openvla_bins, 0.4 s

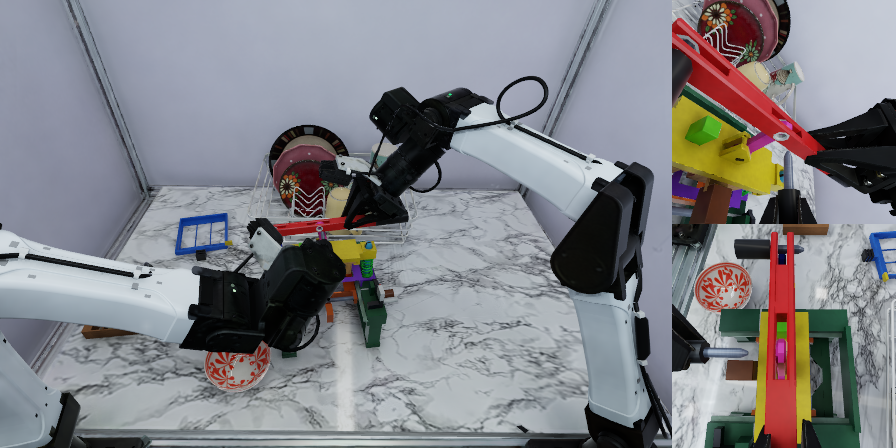R 25 -7 637, -65 65 39, -15 -62 77, 16. L -20 40 584, 24 -43 87, 53 -69 -49, 12. Camera 652, 2 -77 -64

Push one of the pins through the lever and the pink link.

128 131 130 128 127 128 0 128 129 130 128 128 128 0
